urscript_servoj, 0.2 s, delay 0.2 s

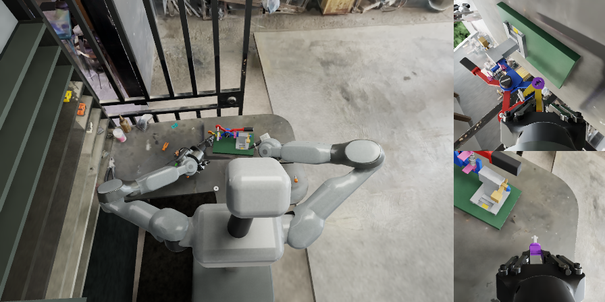R joints 75 49 -110 125 153 -29 59, 455 -213 120, 43 -19 -88, 32 -88 34, 23. L joints -5 -30 63 -113 59 20 19, 583 100 102, 82 -46 -34, 8 68 -72, 14. Camera -184 39 1283, 49 -1 -87, -2 -100 0
servoj([1.3063, 0.8521, -1.9200, 2.1771, 2.6677, -0.5115, 1.0255]) # right
rq_move(189) # right
servoj([-0.0927, -0.5286, 1.1011, -1.9783, 1.0335, 0.3485, 0.3400]) # left
rq_move(216) # left

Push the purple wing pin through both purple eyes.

servoj([1.3643, 0.8777, -1.9538, 2.1777, 2.6900, -0.5197, 0.9916]) # right
rq_move(255) # right
servoj([-0.0883, -0.5285, 1.0952, -1.9783, 1.0371, 0.3463, 0.3432]) # left
rq_move(255) # left
